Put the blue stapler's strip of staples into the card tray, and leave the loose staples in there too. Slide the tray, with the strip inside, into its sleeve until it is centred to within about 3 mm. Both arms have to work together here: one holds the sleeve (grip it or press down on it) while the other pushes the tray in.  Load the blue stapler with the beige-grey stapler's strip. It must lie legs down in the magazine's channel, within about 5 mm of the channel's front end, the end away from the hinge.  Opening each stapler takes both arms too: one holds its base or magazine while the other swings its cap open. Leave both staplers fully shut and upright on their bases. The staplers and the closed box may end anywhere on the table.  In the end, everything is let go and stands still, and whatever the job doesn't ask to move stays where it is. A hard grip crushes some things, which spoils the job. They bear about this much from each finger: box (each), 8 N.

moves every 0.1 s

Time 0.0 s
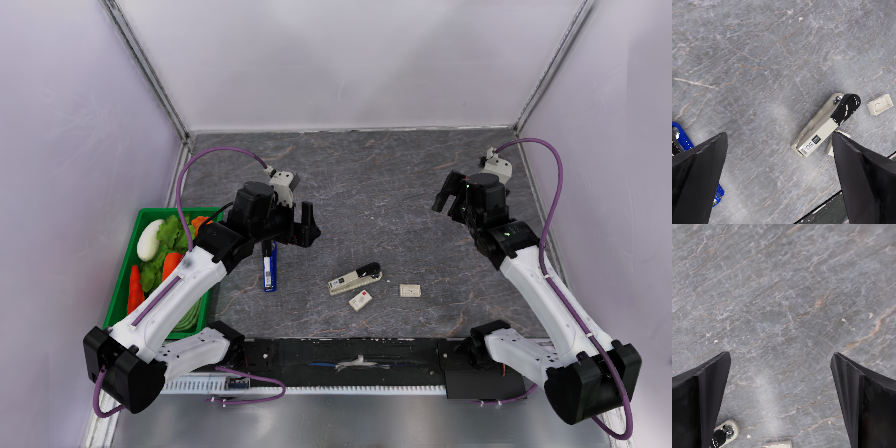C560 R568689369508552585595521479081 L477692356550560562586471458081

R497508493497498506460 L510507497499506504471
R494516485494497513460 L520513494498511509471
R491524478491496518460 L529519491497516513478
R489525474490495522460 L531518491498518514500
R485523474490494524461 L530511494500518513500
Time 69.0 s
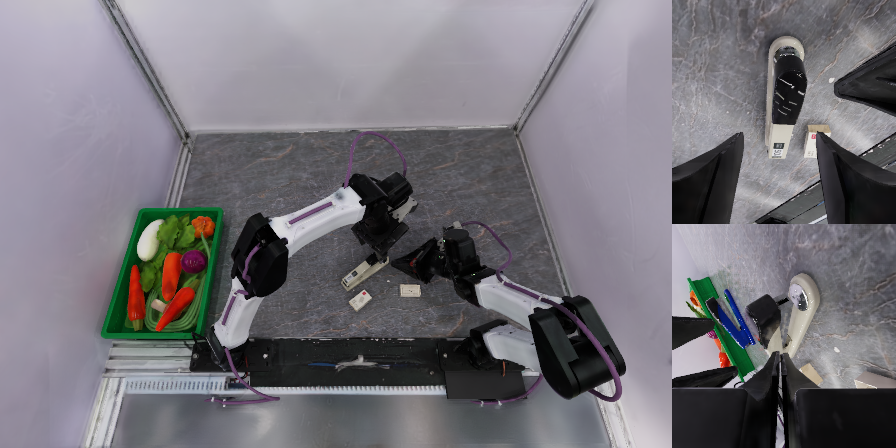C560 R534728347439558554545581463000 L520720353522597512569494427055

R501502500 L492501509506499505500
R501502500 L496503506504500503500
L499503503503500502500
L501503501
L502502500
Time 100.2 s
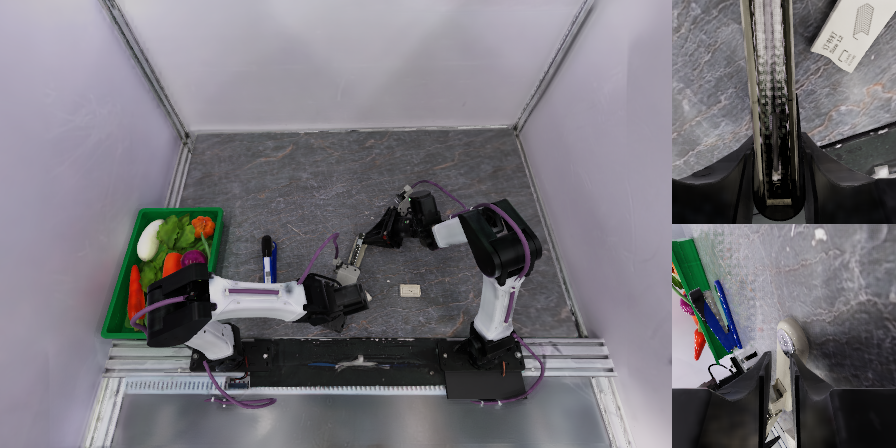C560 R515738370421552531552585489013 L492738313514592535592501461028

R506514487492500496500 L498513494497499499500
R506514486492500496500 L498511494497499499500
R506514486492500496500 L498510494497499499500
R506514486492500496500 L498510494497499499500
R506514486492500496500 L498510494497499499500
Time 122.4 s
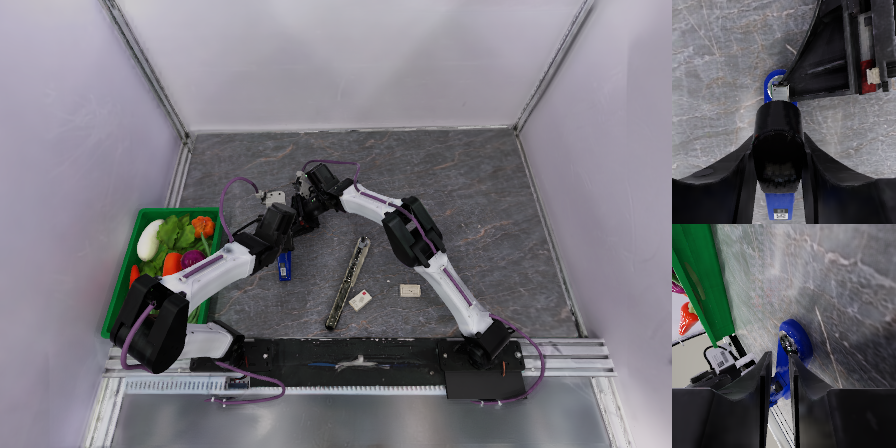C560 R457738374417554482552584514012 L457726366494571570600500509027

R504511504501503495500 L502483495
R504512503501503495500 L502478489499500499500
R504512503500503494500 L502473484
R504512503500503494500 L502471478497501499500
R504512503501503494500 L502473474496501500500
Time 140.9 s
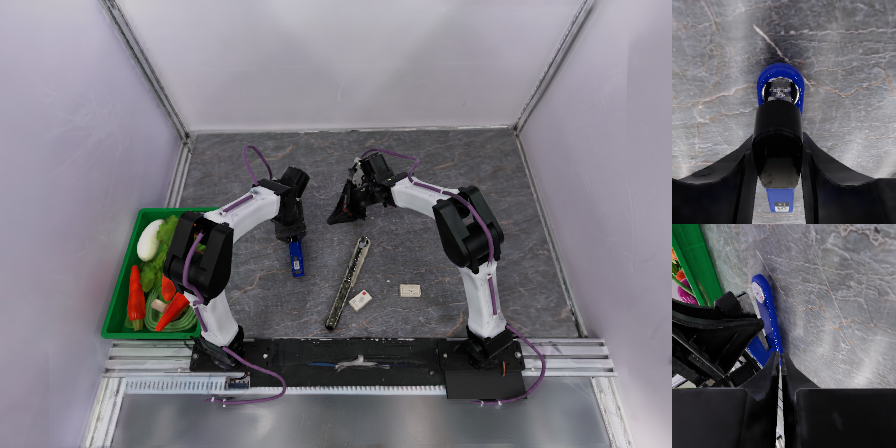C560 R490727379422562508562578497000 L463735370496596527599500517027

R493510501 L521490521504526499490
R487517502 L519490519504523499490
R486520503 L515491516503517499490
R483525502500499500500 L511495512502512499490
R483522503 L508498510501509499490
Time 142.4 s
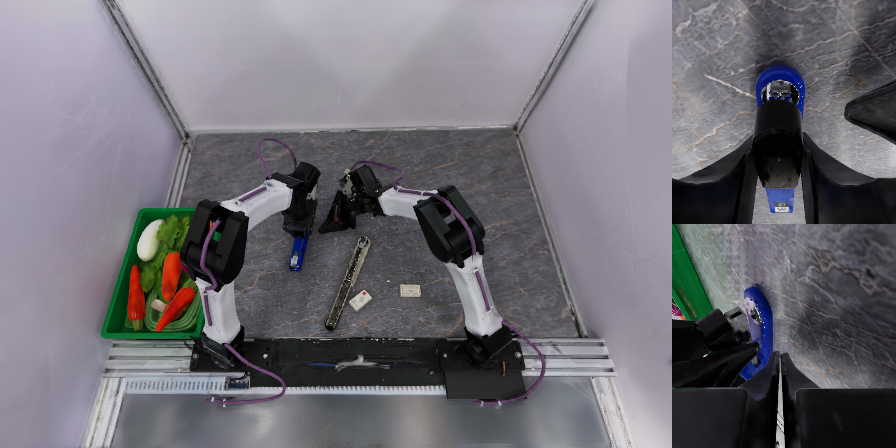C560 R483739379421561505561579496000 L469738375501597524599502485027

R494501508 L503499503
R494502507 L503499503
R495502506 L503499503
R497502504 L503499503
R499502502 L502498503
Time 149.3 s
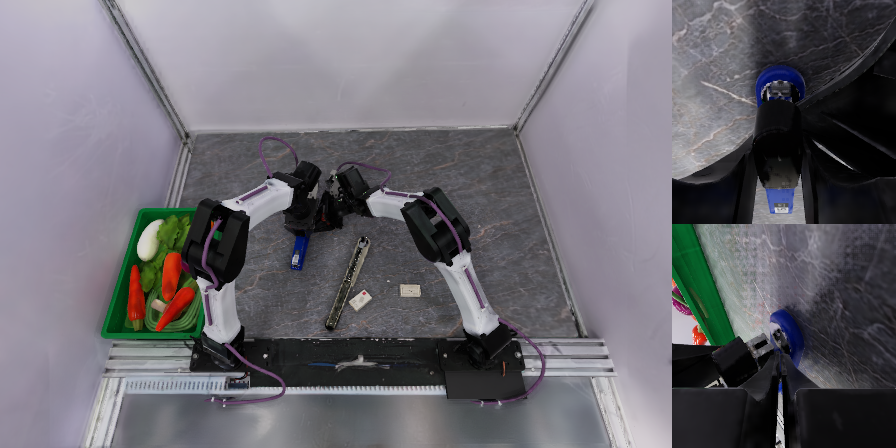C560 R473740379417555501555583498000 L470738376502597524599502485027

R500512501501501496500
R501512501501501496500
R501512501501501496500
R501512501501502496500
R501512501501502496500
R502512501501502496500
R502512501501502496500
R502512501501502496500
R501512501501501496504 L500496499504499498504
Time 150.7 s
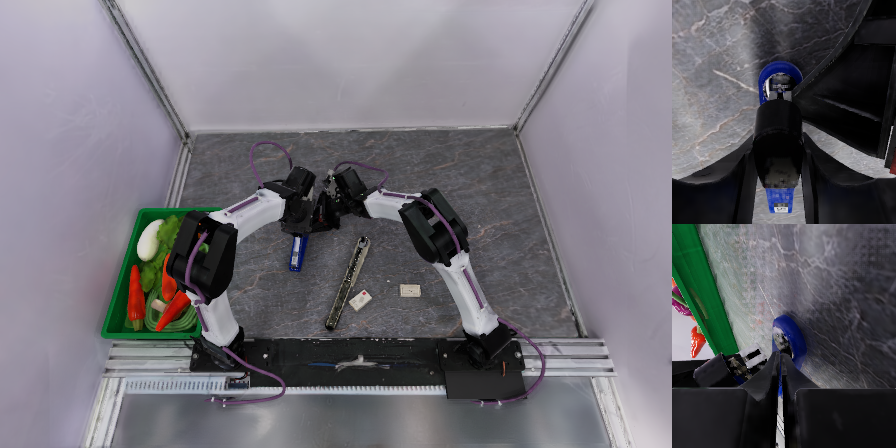C560 R471740379416555502555584501000 L469735375505593535599500486027

R506510502499502496517 L502478500524499496500
R504507502499502496517 L502477499525499496500
R504507502499502496516 L502477498525499496500
R507512502498503494505 L502478497526499496500
R508512502498503494505 L502479496521499497500
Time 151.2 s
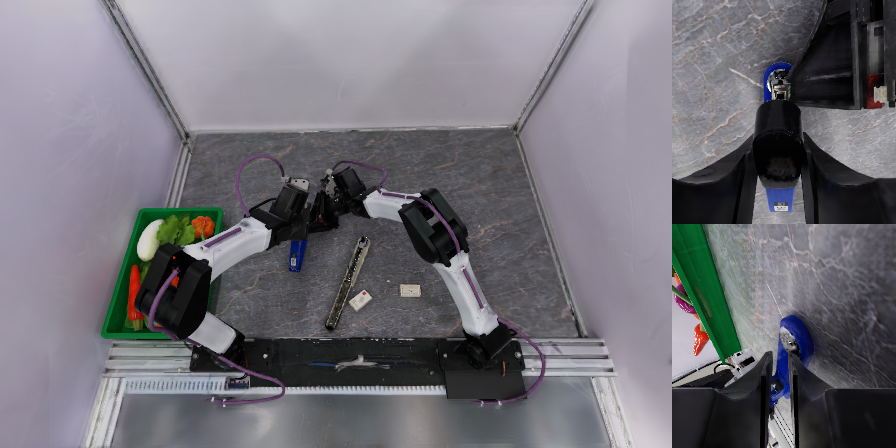C560 R470738379415553501553585501011 L468726372509577563599500486027

R508512503498503494505 L502480495516499497500
R508512503498503494505 L502481494508499499500
R508512503498503494505 L502482492505500499500
R508512503499503494505 L502482490502500499500
R508512503499503494505 L502481488
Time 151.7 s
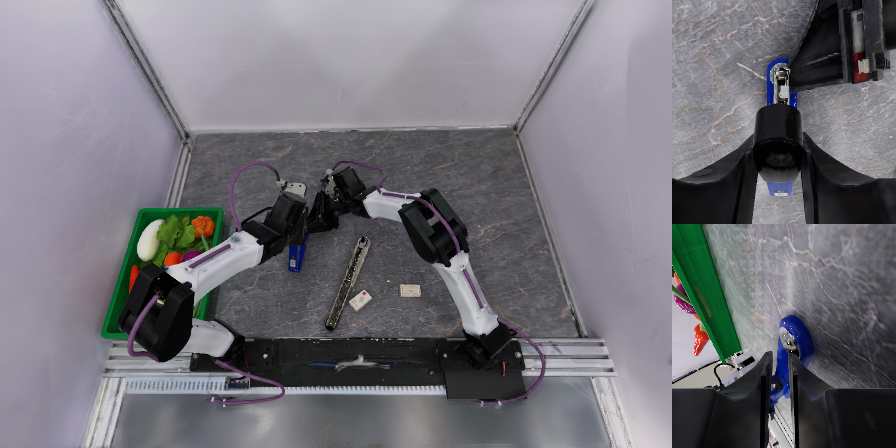C560 R470738379415553501553585501011 L468721369509573568599500487027

R508512503499503494505 L501481486500500499500
R508512503499503494505 L501482485
R508512503499503494505 L502484485
R508512503499503494505 L502485486499500500500
R508512503499503494505 L502487488
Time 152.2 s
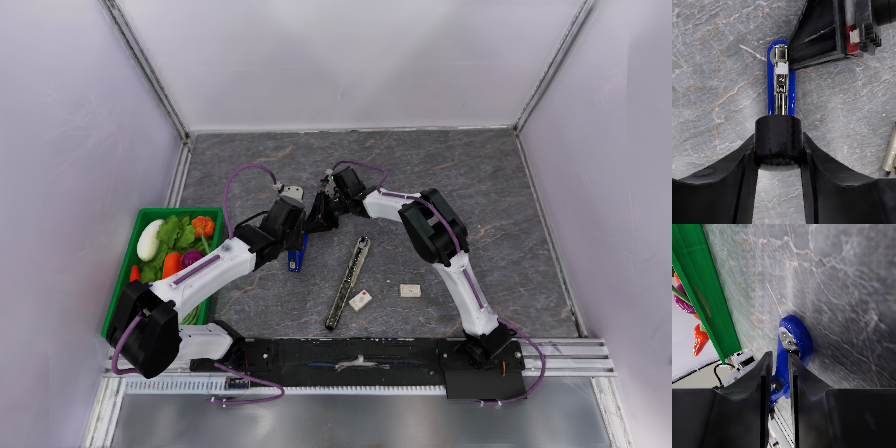C560 R470738379415553501553584501011 L467717363509573568599500487027

R508512503499503494505 L502490493
R508512503499503494505 L502491494
R508512503499503494505 L502491494
R508512503499503494505 L502491493500500499500
R508512503499503494505 L502491492
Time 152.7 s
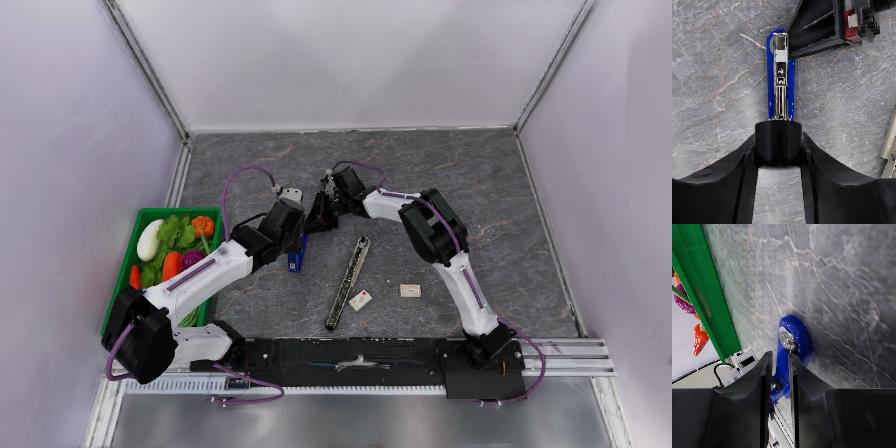C560 R470738378416553501553584501011 L466715359509574566599500487027

R508512503499503494505 L503492494
R509512503499503494505 L503493496
R509512503499503494505 L503493499
R509512503499503494505 L504494500
R508512503499503494505 L504494501
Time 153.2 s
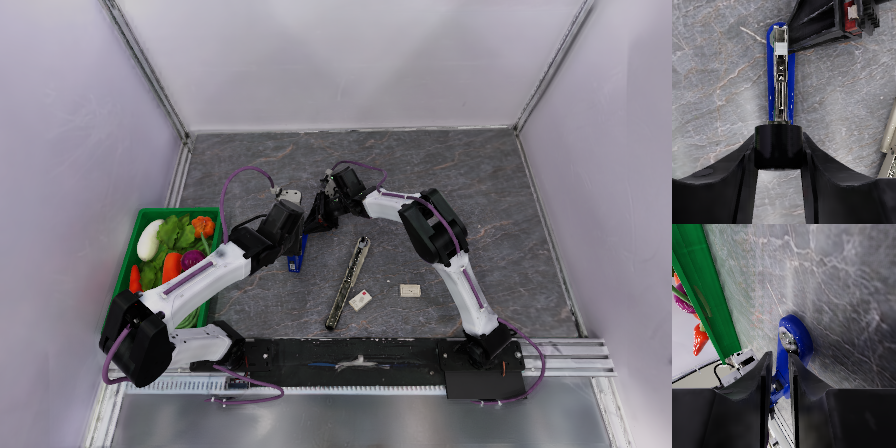C560 R470738378416553501553584501012 L466715358508575566599500487027

R509512503499503494505 L504494501
R509512503499503494505 L504494501
R509512503499503494505 L503494502
R508512503499503494505 L503495502
R509512503499503494505 L503495503
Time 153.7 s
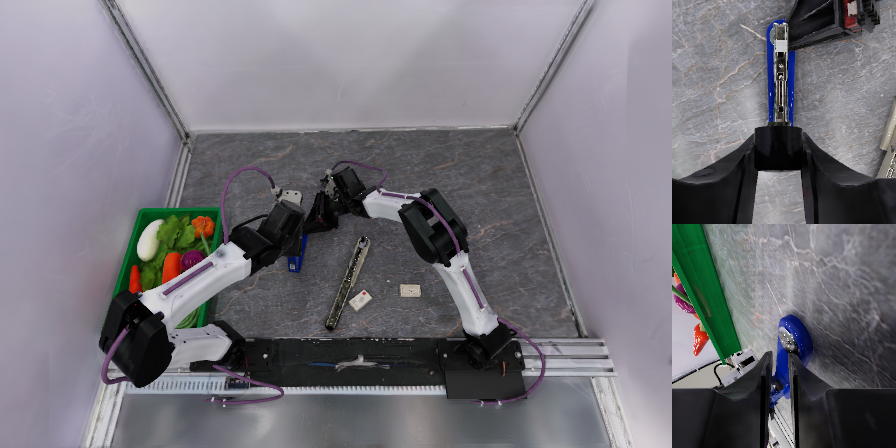C560 R470738378416553501553584501012 L466715357508575565599501487027

R509512503499503494505 L503495503
R508512503499503494505 L503495503
R509512503499503494505 L503495504
R509512503499503494505 L503496504
R509512503499503494505 L500495499500500499505
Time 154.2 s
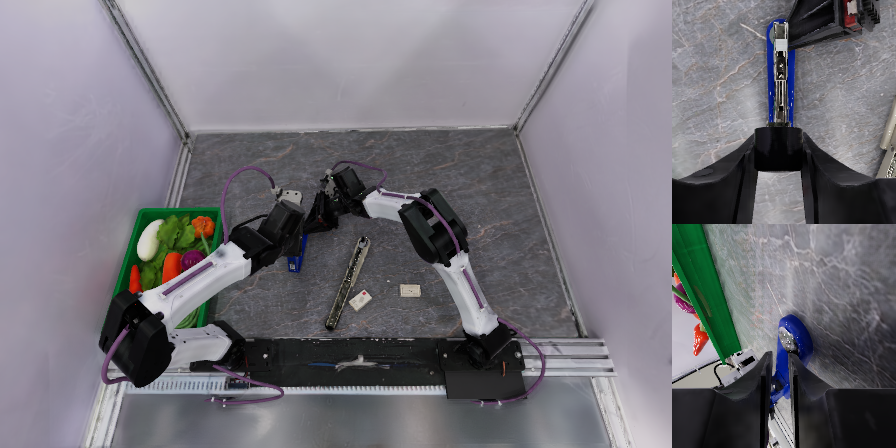C560 R470738378416553501553584501012 L466714357508575565599501487027

R509512503499503494505 L498494494498501499500
R508512503499503494505 L497493488497501499500
R509512503498503494505 L496495483495500500500
R509513503498503494505 L497498481495500500500
R509513503498503494505 L497501482494500501500
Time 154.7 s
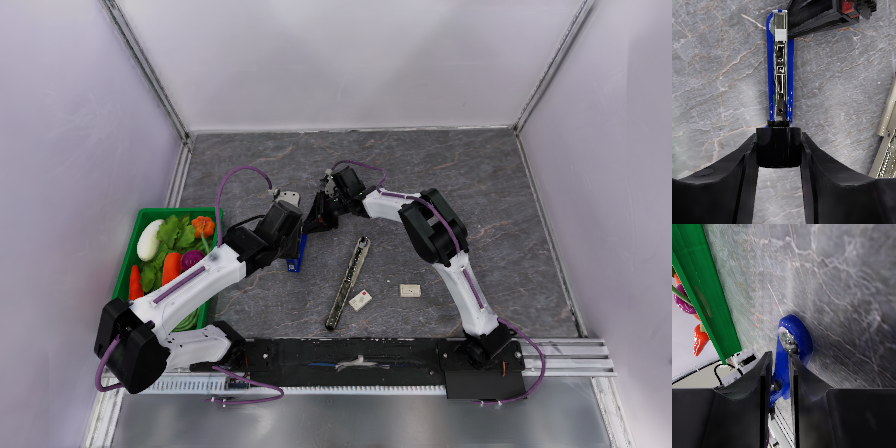C560 R470738379416554501554584501012 L465712354509576564599500486027

R509513503499503495505 L497503484494500501500
R509513503499503495505 L498504487495500500500
R509513503499503495500 L498505487495500500500
R509513503499503495500 L498506486495500501500
R509513503499503495500 L498507484494500501500
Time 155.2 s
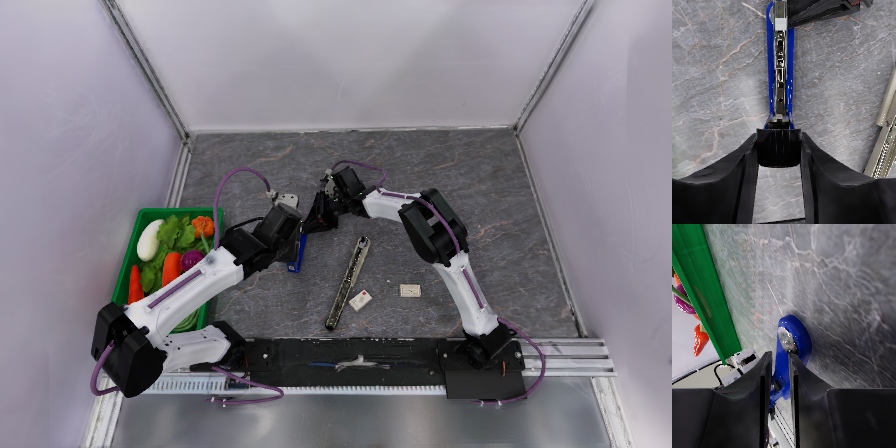C560 R470738379416554501554584501012 L465711351508578562599500487027

R509512503499503495500 L498507484494500501500
R509513503499503495500 L498507486494500501500
R509512503499503495500 L498507489494501501500
R509512503499503495500 L498508491495501501500
R509512503499503495500 L498508492495501501500
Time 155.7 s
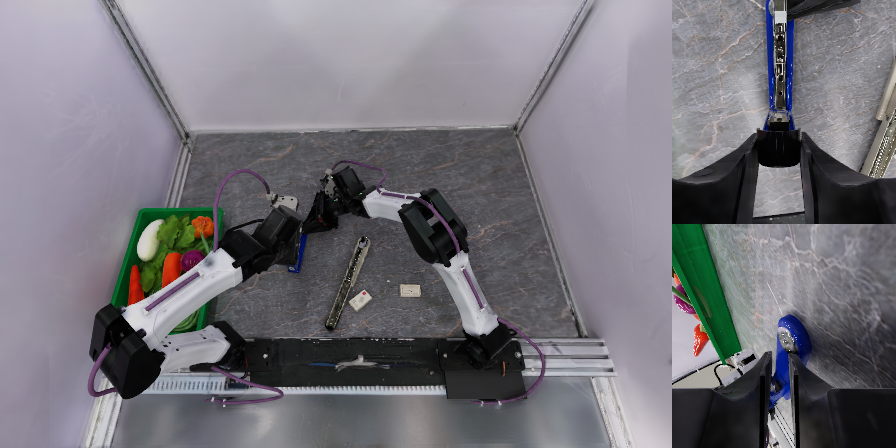C560 R470738379416554501554584501012 L465710349508578562599500488028

R509512503499503495500 L499508492495501501500
R509512503499503495500 L499508492495501501500
R509512503499503495500 L499508492495501501500
R509512503499503495500 L499507493496501501500
R509512503499503495500 L499507494496501501500
R509512503499503495500 L499506494496501501500
R509512503499503495500 L499506494496501501500
R509512503499503495500 L499506494497501501500
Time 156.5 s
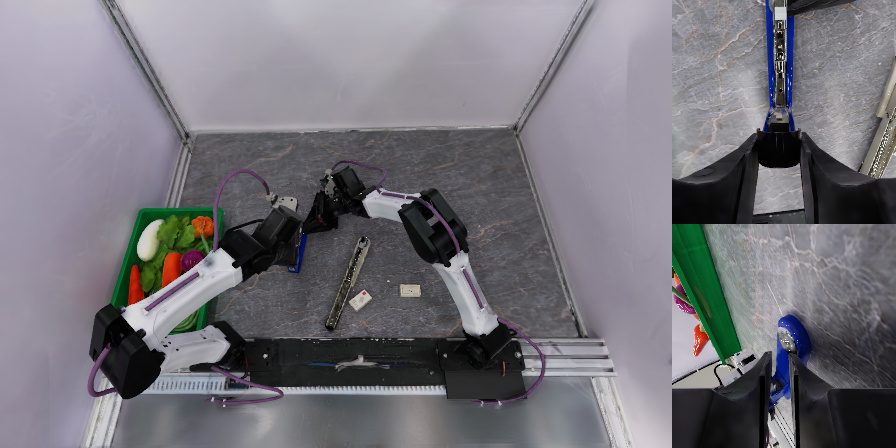C560 R470738378416554501554584501012 L464711348508579561599500488028

R509512503499503495500 L499506495497501501500
R509512503499503495500 L499506496
R509512503499503495500 L499506496
R509512503499503495500 L499506496
R509512503499503495500 L499505497
R509512503499503495500 L499505497
R509512503499503495500 L500505498
R509512503499503495500 L500505498
R509512503499503495500 L500505498
R509512503499503495500 L500505498
R509512503499503495500 L499505498
R509512503499503495500 L500505498
R509512503499503495500 L499505498
R509512503499503495500 L499505498
R509512503499503495500 L499505492497501501500
R509512503499503495500 L498506487495501501500
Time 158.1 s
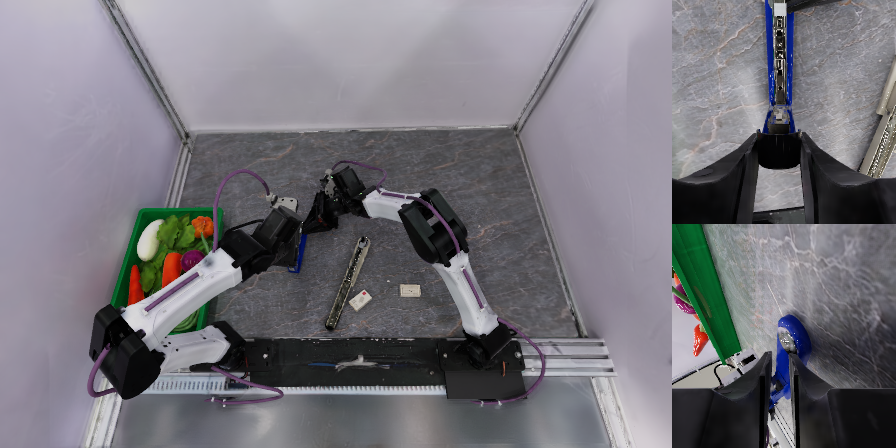C560 R470738378416554501554584501012 L464711348508580560599500487028

R509512503499503495500 L497507482493500501500
R509512503499503495500 L497508479492500501500
R509512503499503495500 L497509478492500501500
R509512503499503495500 L497509481493500501500
R509512503499503495500 L496508484494499501500
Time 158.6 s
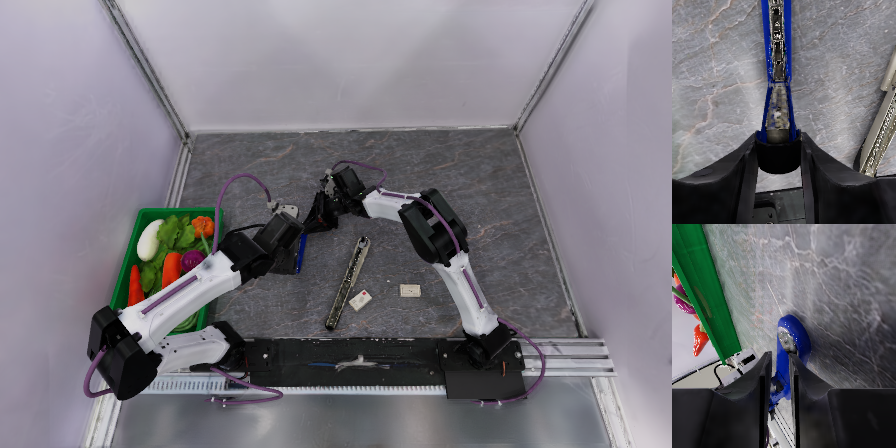C560 R470738379416554501554584501012 L464712342508584554599500486028

R509512503499503495500 L496507487496499501500
R509512503499503495500 L496507489496498501500
R509512503499503495500 L496507491497498501500
R509512503498503495500 L496506494
R509512503498503495500 L497504498
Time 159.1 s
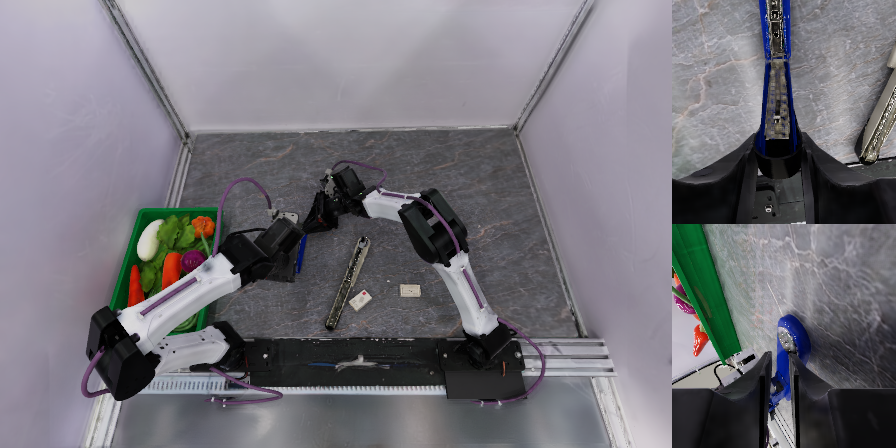C560 R470738379416554501554584501012 L463715336508588547599499485028

R509512503499503495500 L497502502502498501500
R509512503498503495500 L498501505503498501500
R509512503498503495500 L498500507504498501500
R509512503499503495500 L498499508504497501500
R509512503498503495500 L498499509505497501500
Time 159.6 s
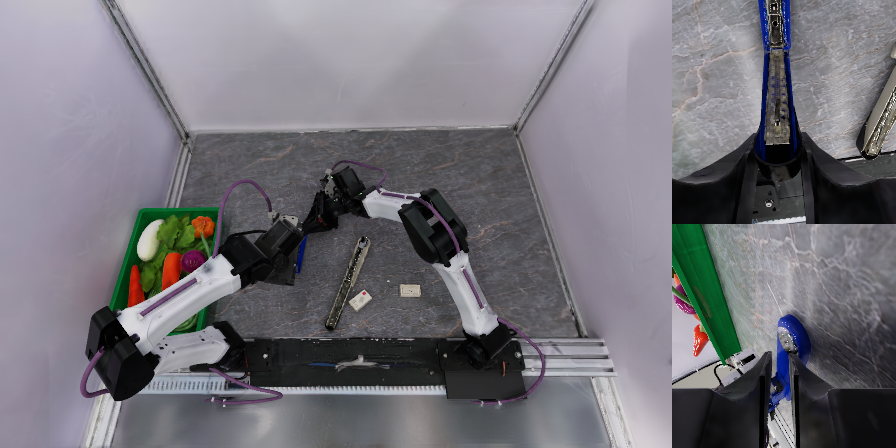C560 R470738379416554501554584501012 L463716334508589544599499484028

R509512503498503495500 L498498509505497500500
R509512503498503495500 L498498509505497500500
R509512503499503495500 L498498509505497500500
R509512503498503495500 L499498509505498501500
R509512503499503495500 L500498509504498500500
R509512503498503495500 L500498509504498500500
R509512503498503495500 L500498509504498500500
R509512503499503495500 L500498508504499500500
R509512503498503495500 L499502504503497501500
R509512503498503495500 L497505500502496502500
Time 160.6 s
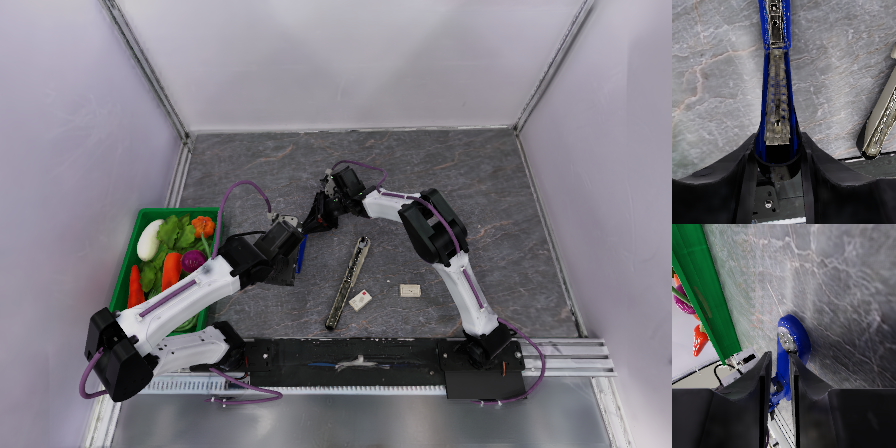C560 R470738379416554501554584501012 L463716334508589545599499485028

R509512502498503495500 L497508495500496502500
R509512503498503495500 L496511492499496502500
R509512503498503495500 L496513489497497502500
R509512502498503495500 L495515486496498502500
R509512502498503495500 L495516486495499502500
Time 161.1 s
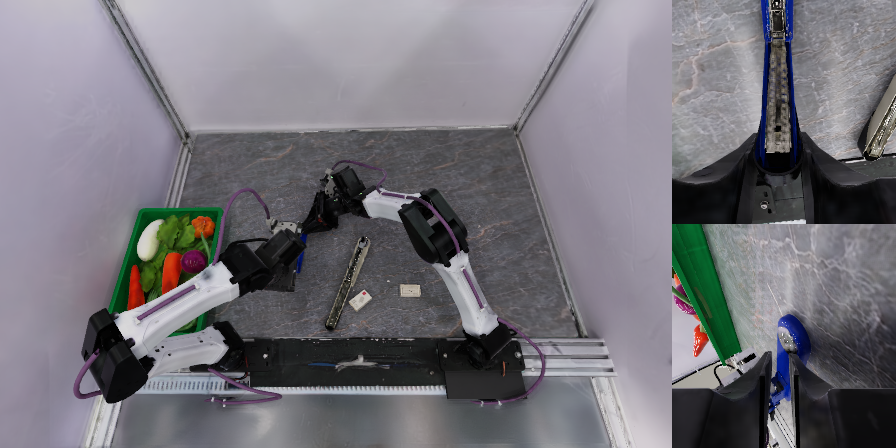C560 R470738379416554502554584501012 L463718332507589546599499488028

R509512502498503495500 L495515487495499502500
R509512501498503495500 L496512490496500501500
R509512501498502495500 L497507494497500501500
R509512501498502495500 L498506495
R509513500497502495500 L499505495498500501500
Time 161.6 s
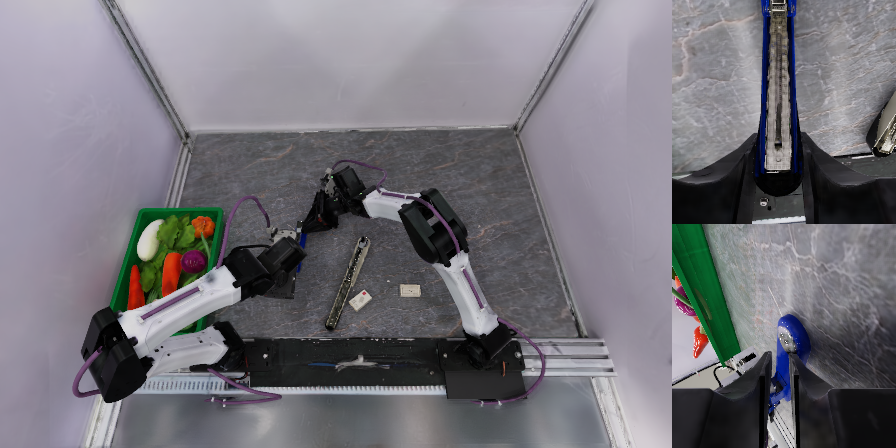C560 R470738379416554502554584502012 L462723328505591541599500488028

R509512500497502495500 L498506494
R509512500497502495500 L498507494498500501500
R509512500498502495500 L498504496
R509512500498502495500 L499502499
R509512500498502495500
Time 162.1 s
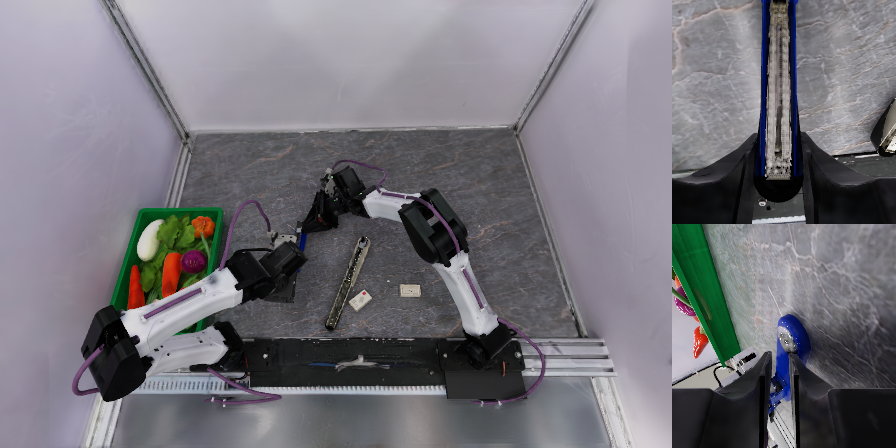C560 R470738379416554502554584502012 L461725326504592539599500489027

R509512500497502495500
R509512500497502495500 L499498501
R509512500497502495500 L499498501
R509512500498502495500 L499498501
R509512500498502495500 L499498501
R509512500498502495500 L500498501
R509512500497502495500 L499498501
R509512500497502495500 L500498501
R509512500497502495500 L500498501
R509512500498502495500 L500498501
R509512500498502495500 L499504498
R509512500498502495500 L499510495499501501500
R509512500497502495500 L498516493
R509513500497502495500 L498522490
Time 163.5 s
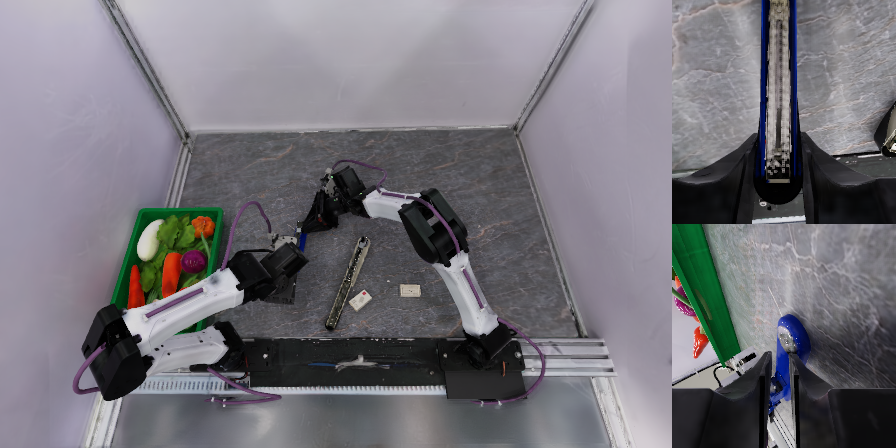C560 R470738379416554503554584502012 L461726325504592538599501489028

R509512500497502495500 L498526491498500500500
R509512500497502495500 L500525492
R509512500497502495500 L500523495
R509512500497502495500 L502521496
R509512500497502495500 L503517497
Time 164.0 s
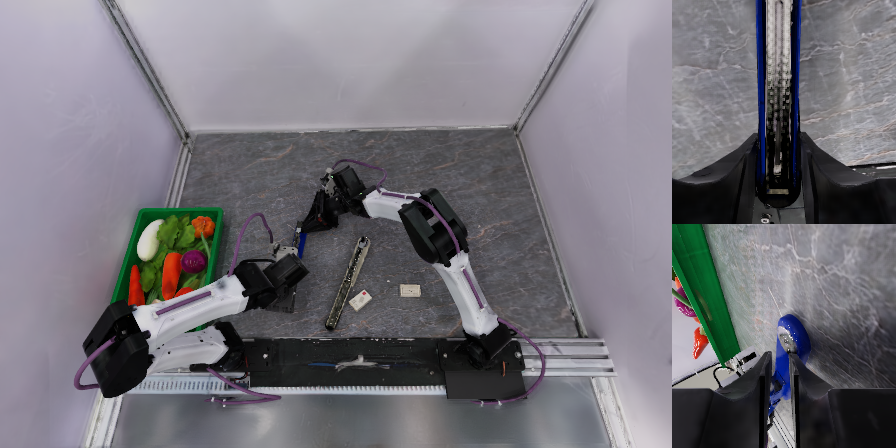C560 R470738379416554503554584502012 L460735322502593536599502487028

R509512500497502495500 L504512498
R509512500497502495500 L504510499
R509512499497502495500 L504510500500499498500
R509512499497502495500 L503511500
R509512499497502495500 L504512500
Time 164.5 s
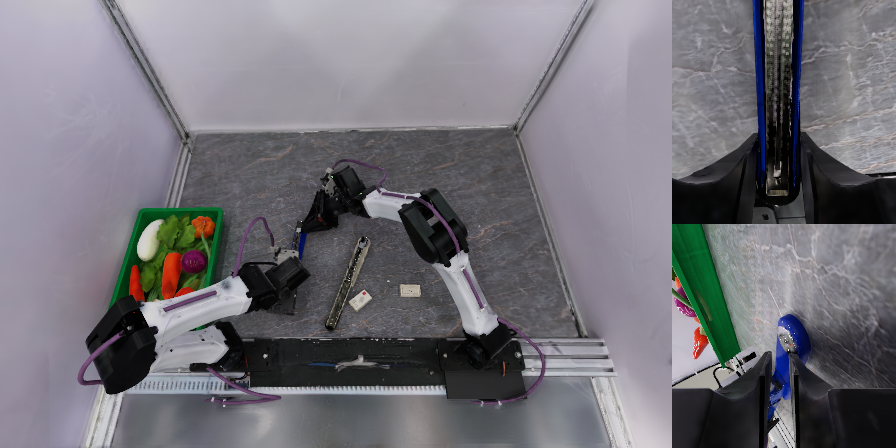C560 R470738380416554503554584502012 L459739322502593535599503488028

R509512499497502495500 L504511500
R509512499497502495500 L504508500
R509512500497502495500 L504505500
R509512499497502495500 L504503500
R509512499497502495500 L504502500
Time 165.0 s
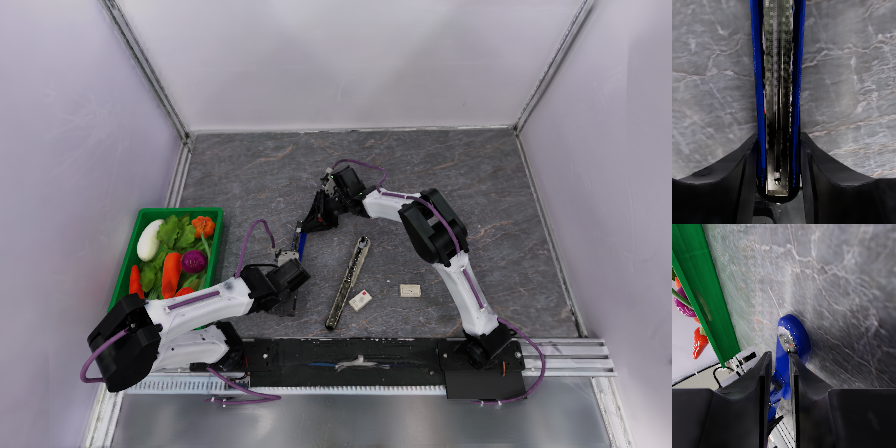C560 R470738380416554503554584502013 L459741322502593536599503488028

R509512500497502495500 L504501500
R509512499497502495500 L504500500
R509512499497502495500 L504499500
R509512499497502495500 L504499500
R509512499497502495500 L503499500
R509512499497502495500 L503499500
R509512499497502495500 L503499500
R509512499497502495500 L503499500
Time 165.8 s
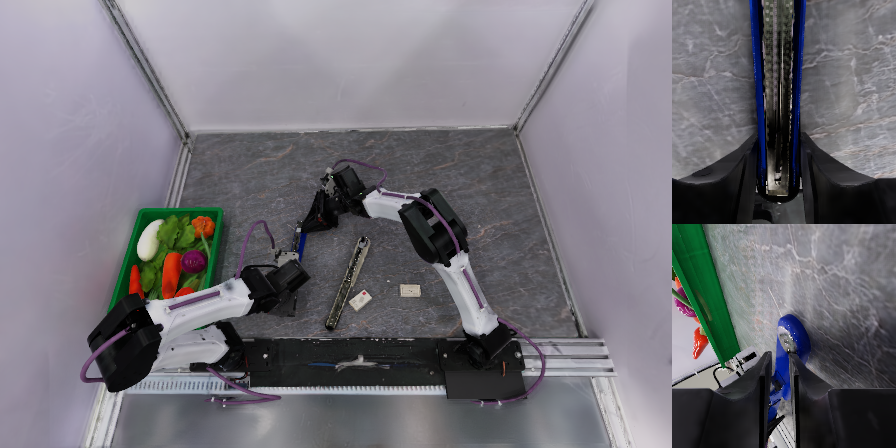C560 R470738380416554503554584502013 L460742322502593536599502488027

R509512500497502495500 L502499500
R509512499497502495500 L502499500
R509512499497502495500 L502499500
R509512499497502495500
R509512499497502495500
R509512499497502495500
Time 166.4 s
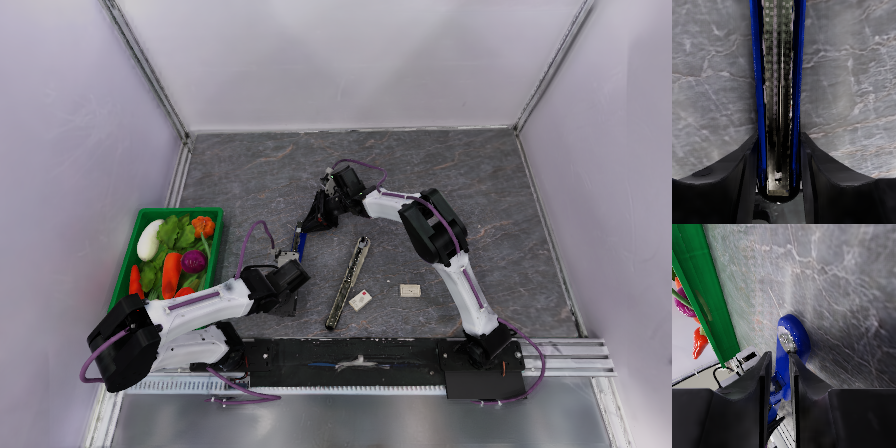C560 R470738380416554503554584502013 L460742322503593536599501489027

R509512499497502495500
R509512499497502495500
R508509499498501496487 L500499501499500500490
R507507500498501498487
R505504499499500500492
R503498499500499502500
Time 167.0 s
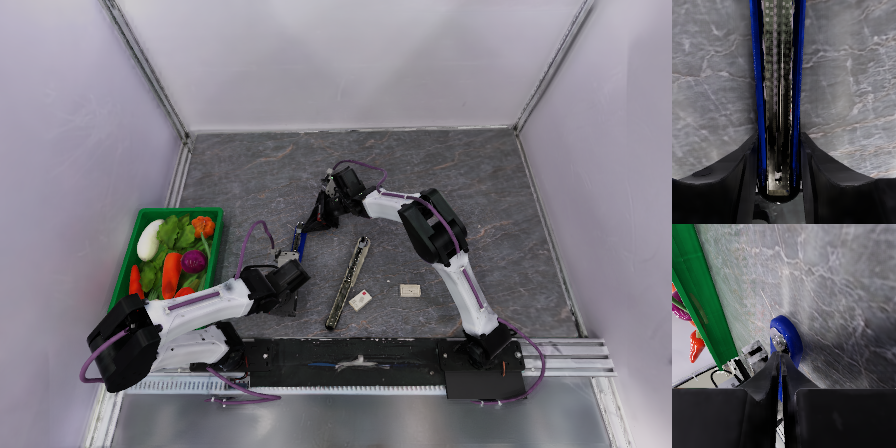C560 R470740380417555504555583501000 L460742322503593536599501489027

R503498499
R503498499
R509498504
R515498509
R523495512
R530493513
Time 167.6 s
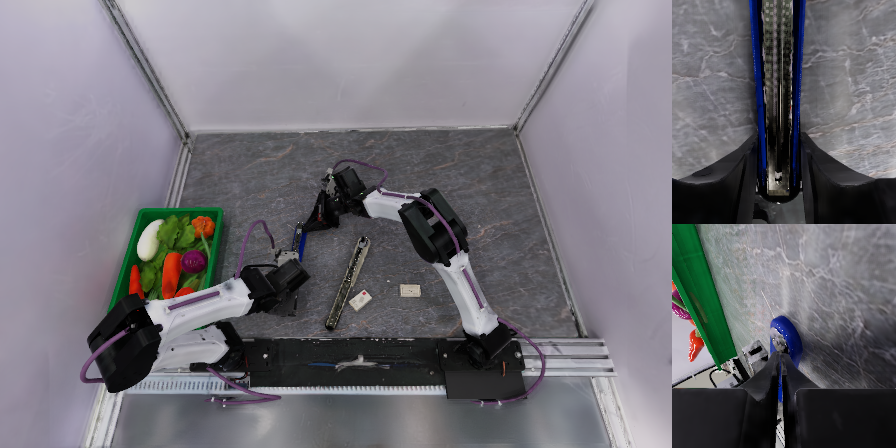C560 R471740380416555504555584503000 L461741322504593535599500489027

R539490514
R544486513
R535485507498498501500 L499500500501501501522
R519477501499497504500 L498501500501500501522
R511477496500497504500 L498501500501500501520
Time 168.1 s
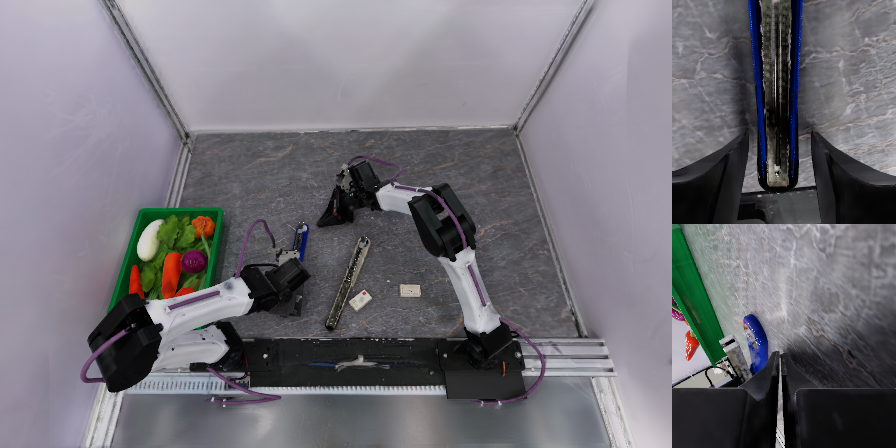C560 R481742385418557504557582500000 L461741322505593535599499488047

R507477496500497504500 L497501499
R507477496500497504500 L496501498
R506477496500497504500 L496501499
R505478497500498504500 L496501499
R516473498502498500500 L496501499
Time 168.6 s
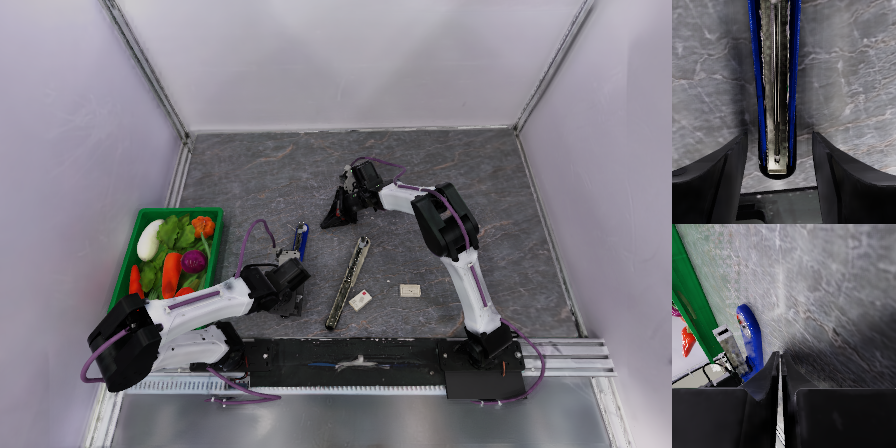C560 R484742384419558503558581500000 L461741322505593535599499489048

R525468500505497497500 L496501499
R534463502508497495500 L496501499
R524465505509497497500 L496502498
R526468503510497496500 L497494498
R527474501509496494500 L497487497
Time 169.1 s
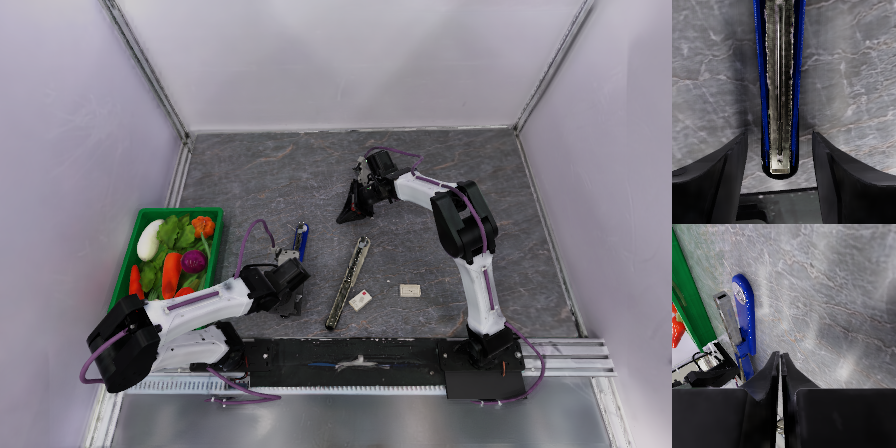C560 R496734384424565504565576503000 L461741322504593536599500489048

R534475499509496492500 L498480498
R525476502508497495500 L501481500
R528474503509498494500 L501478501500500500476
R529474502509497494500 L499477500499501501476
R534474500509497492500 L499471500499501501482
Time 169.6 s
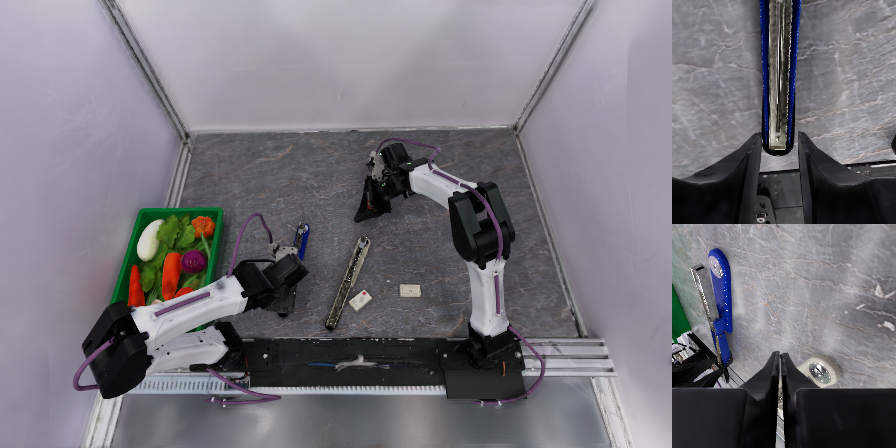C560 R510729382433574505574567511000 L461734322504593536599500489025

R526476503508498494500 L500476501
R527476503509498494500 L500483503499505501500
R529477502509497493500 L499490506499509502500
R535475502509497491500 L501491511499511502500
R527477504508498494500 L503492510499509501500
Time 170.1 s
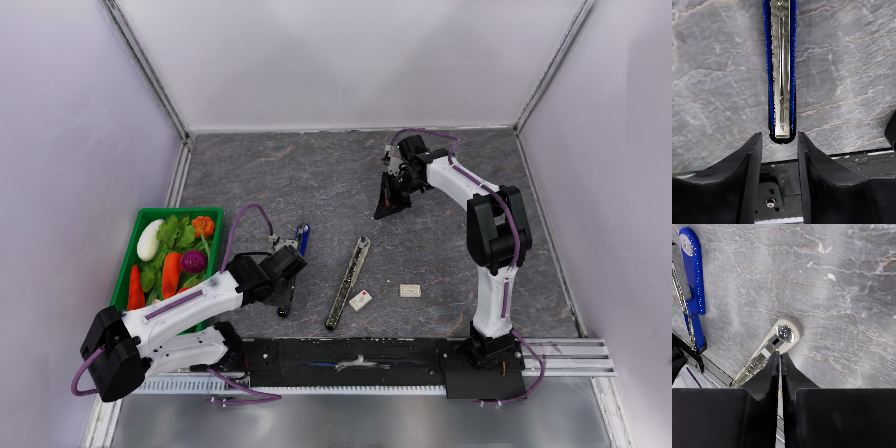C560 R524723381442581508581556517000 L460728325504593537599502483025

R528476505509498493500 L506494512499512500500
R528475505510497493500 L507496513499514499500
R533473506511497491500 L509496518500516499500
R526473508510499494500 L511495516501513497500
R527472509511499494500 L514494519502515496500
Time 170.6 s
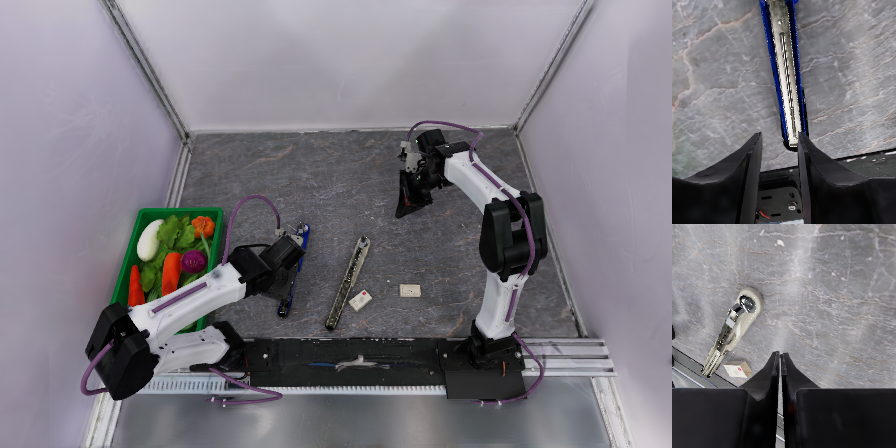C560 R538718379452587510587545522000 L459728328505593536595506470025

R528471510511498493500 L515494520502517496500
R534470510512497492500 L515494524502518496500
R526472512511498494500 L515495520502515496500
R527469513513498494500 L515495521502516495500
R528468512513498493500 L515494522502517495500
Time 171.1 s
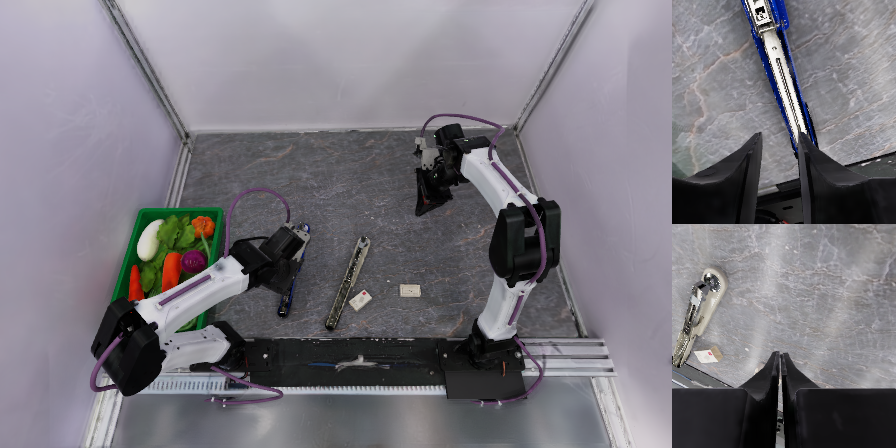C560 R549714378461591513590535526000 L460728333509593535590507457025

R534467512514497491500 L515494526502518495500
R526470514513499493500 L515494522503515495500
R528469514513498493500 L515494521503516495500
R529470513513498492500 L515494522503517495500
R536468513513498491500 L516494526503518495500
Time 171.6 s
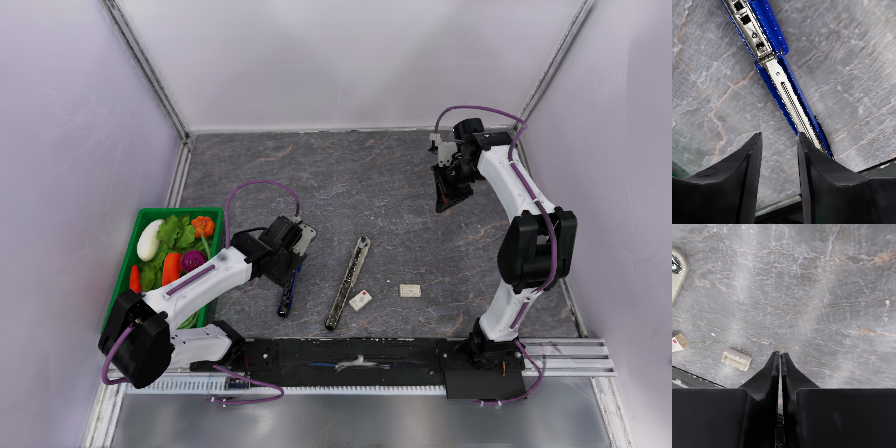C560 R563708377472594518592522531000 L461727339514593533581508442025

R528470514513499493500 L515495522503515495500
R529469514513498492500 L515494523503517495500
R530470514513497491500 L515494524503518495500
R533470514513498491500 L515493527503518495500
R535479515512498491500 L516494530503522495500
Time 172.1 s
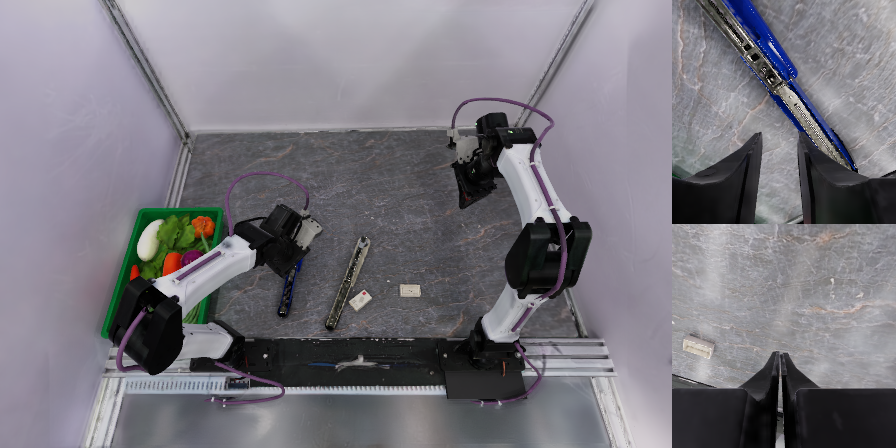C560 R577703376482596523593509535000 L463727345519593531570509429025

R533488515511498491500 L517494532503525495500
R520491516509498494500 L518494536504528495500
R510493516508499497500 L518494537504530495500
R501493516507500499500 L518494537504531495500
R498493515507500501500 L517494536504531495500
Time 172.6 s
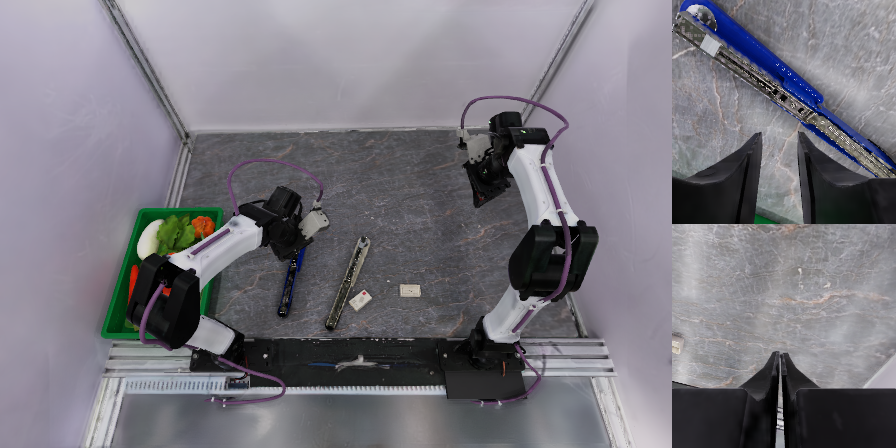C560 R584702376488596525592502538000 L465727357526593526547511412025

R497493515507501501500 L517494535504531495500
R497493515507501502500 L515496532503531496500
R497493515507502501500 L514497528502530496500
R497493513506502501500 L513498526501529496500
R497494510505501501500 L512499522500527496500
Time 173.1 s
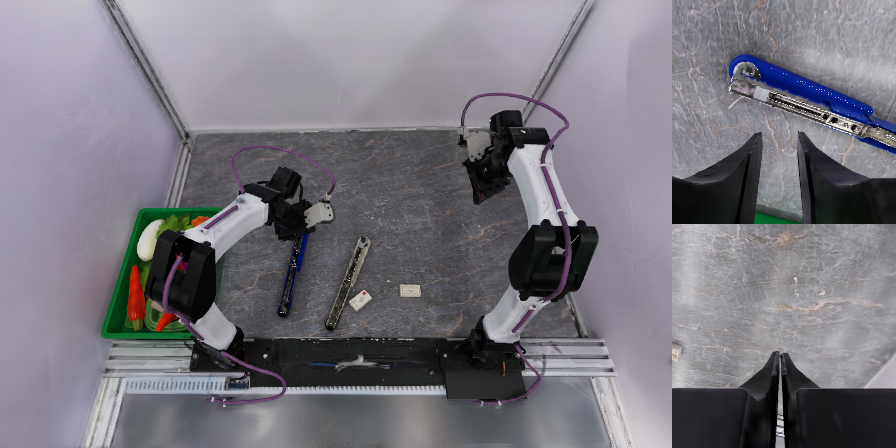C560 R584701379488595528592500538000 L468726369532593520517515403025

R498495506503501501500 L512499519499524496500
R498495504 L510499511498518496500
R498496502 L509503507498514496500
R498497501 L508506504497512495500
L508508504497510495500
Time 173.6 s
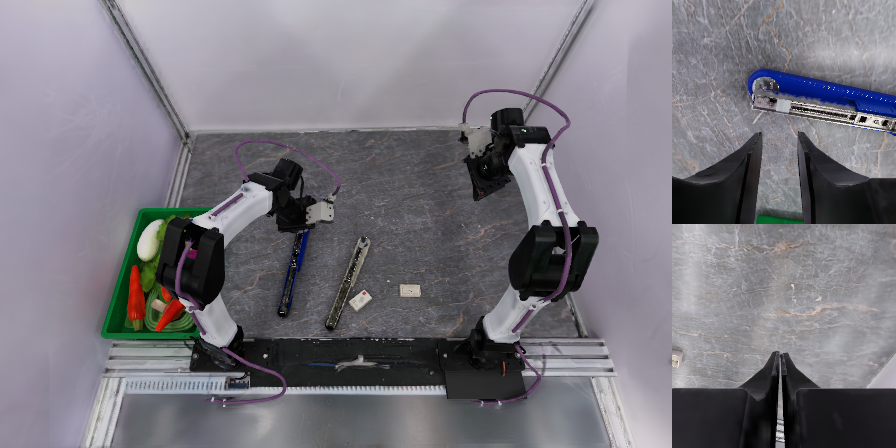C560 R584700380488594531593499537000 L469727374534593514499515401025

L508508506496509495500
L508506506497508495500
L509505507497508495500
L508505506497508495500
L508504503497506494500
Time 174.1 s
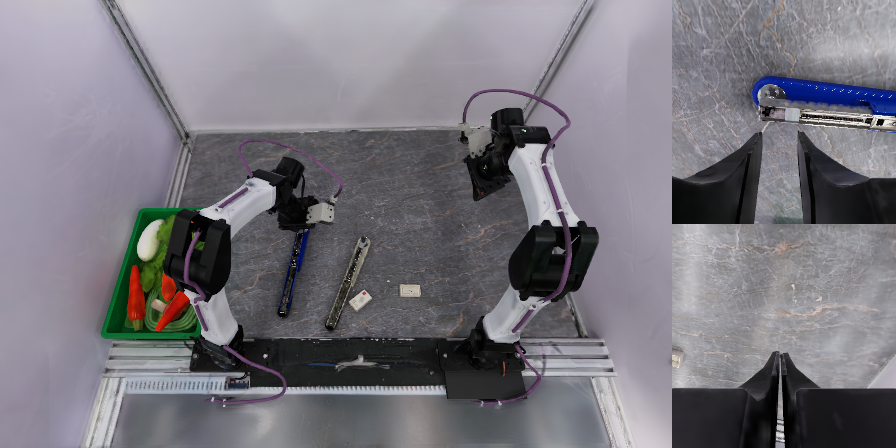C560 R584700380488594531593500537000 L469730376533594510491514401025

L507502501497504494500
L507500500497503494500
L507500499497502494500
L507500499497501494500
L507500500497501494500
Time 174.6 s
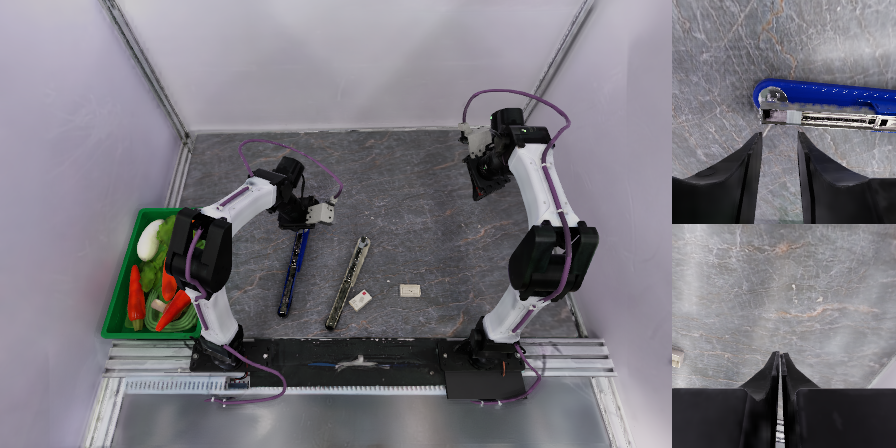C560 R583700380488594531593500537000 L470730376534594509489514402025

L506500500497501495500
L505500500498501496500
L503499498499501497500
L502499498
hold
